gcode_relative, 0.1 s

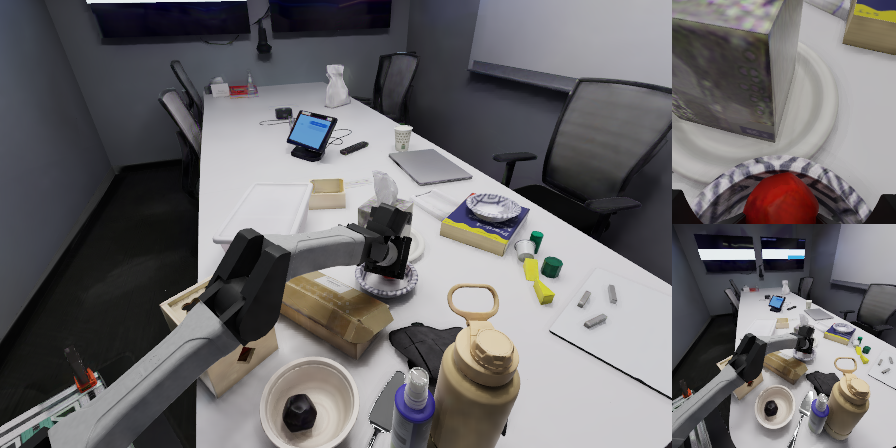R 678 33 15, 73 26 -64, 35 -94 1, 44. Camera 135 -328 561, 60 60 -52, 69 -72 -4

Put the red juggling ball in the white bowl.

G91 G1 X-1.0 Y-0.2 Z8.6 A0.2 B0.2 C-0.3 S39.2
